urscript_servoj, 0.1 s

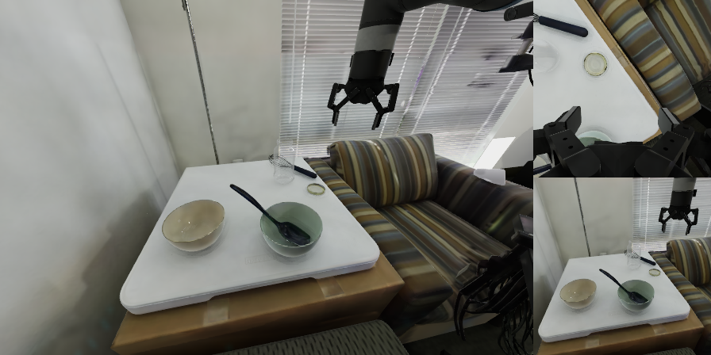R joints -201 -76 105 -119 -90 49, 562 -72 260, 2 -1 -100, -94 -34 -1, 85. Camera 385 404 373, 64 -57 -51, -68 -73 -2
servoj([-3.5087, -1.3323, 1.8255, -2.0830, -1.5712, 0.8616])
rq_move(0)

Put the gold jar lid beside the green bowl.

servoj([-3.4938, -1.0926, 1.7692, -2.2580, -1.5700, 1.0533])
